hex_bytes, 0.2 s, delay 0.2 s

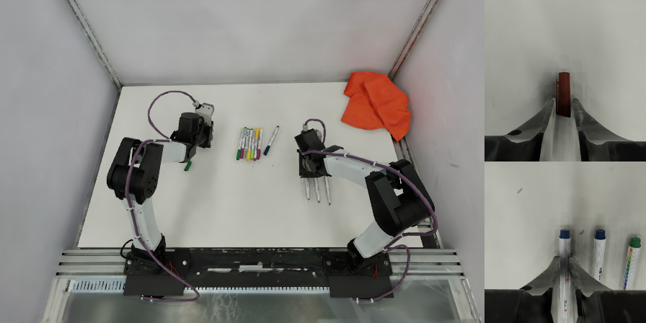R 196 927 471, 2 88 48, 100 -1 -1, 9. L -161 924 636, 28 57 77, 94 0 -34, 13. Camera 949, -3 87 49, 100 3 0

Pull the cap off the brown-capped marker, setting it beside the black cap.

7FC7FC807800800800FFF8037F9801800800800FFF
